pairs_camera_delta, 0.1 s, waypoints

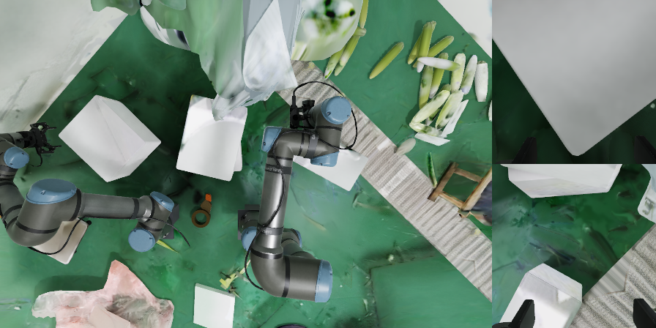R 216 -159 998, -12 -5 99, -1 -100 -5, 87. L -945 -135 1287, 31 -19 93, 16 98 14, 87. Camera 1565, 0 10 -99

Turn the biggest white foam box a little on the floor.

R: position x=-127 y=+65 z=-66 rotation rx=+2.4 ry=+0.0 rz=+7.0 grip=+1 | L: position x=+0 y=+0 z=+0 rotation rx=+0.0 ry=-0.1 rz=-0.1 grip=+1
